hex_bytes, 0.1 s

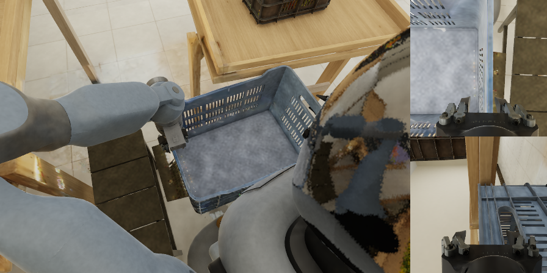R 419 742 512, -82 4 57, 1 100 -5, 72. L -101 750 318, -2 100 2, -94 -1 -35, 44. Camera 1042, 0 90 44, 100 0 0

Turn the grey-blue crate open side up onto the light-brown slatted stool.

80881670D7808078024BA7EF7FE6C98017F57FF8FC
